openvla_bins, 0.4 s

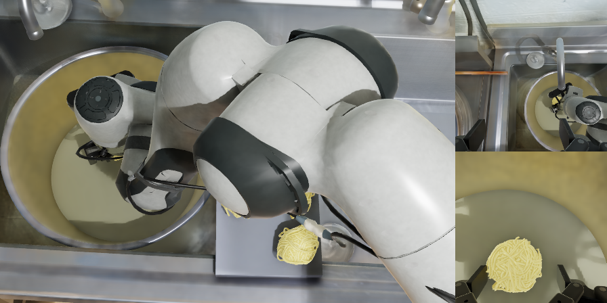R -191 -7 1241, -3 18 98, 92 -39 10, 86. L -359 -152 674, 1 -9 100, 100 6 -1, 89. Camera 950, 0 -38 -92

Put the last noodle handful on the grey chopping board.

128 128 129 128 128 128 246 128 128 128 128 128 128 255
